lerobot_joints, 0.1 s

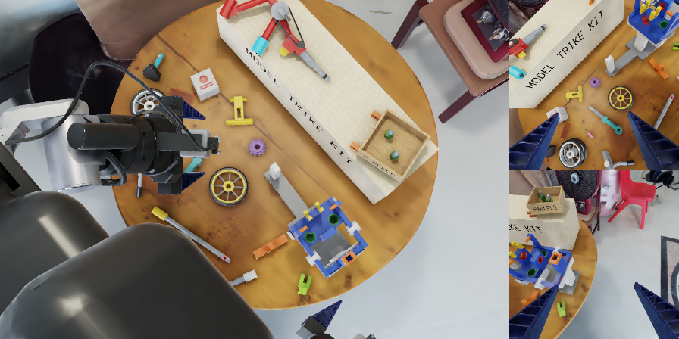R joints 39 -19 17 -119 -3 14 -86, 244 -214 211, 81 14 -57, 16 -99 -1, 103. L joints 25 39 -21 -130 16 45 104, 245 188 219, 54 -30 -78, -67 -71 -20, 92. Camera 166 -33 1312, 11 12 -99, 74 -67 0
{"right_j1.pos": 39.1, "right_j2.pos": -19.5, "right_j3.pos": 17.2, "right_j4.pos": -119.0, "right_j5.pos": -3.3, "right_j6.pos": 14.4, "right_j7.pos": -85.5, "right_grip.pos": 100, "left_j1.pos": 25.2, "left_j2.pos": 38.9, "left_j3.pos": -21.1, "left_j4.pos": -130.3, "left_j5.pos": 15.6, "left_j6.pos": 45.2, "left_j7.pos": 103.9, "left_grip.pos": 89}

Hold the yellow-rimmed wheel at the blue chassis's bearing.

{"right_j1.pos": 39.1, "right_j2.pos": -19.5, "right_j3.pos": 17.2, "right_j4.pos": -119.0, "right_j5.pos": -3.3, "right_j6.pos": 14.4, "right_j7.pos": -85.5, "right_grip.pos": 100, "left_j1.pos": 17.3, "left_j2.pos": 41.3, "left_j3.pos": -25.6, "left_j4.pos": -126.2, "left_j5.pos": 17.9, "left_j6.pos": 49.9, "left_j7.pos": 108.2, "left_grip.pos": 88}
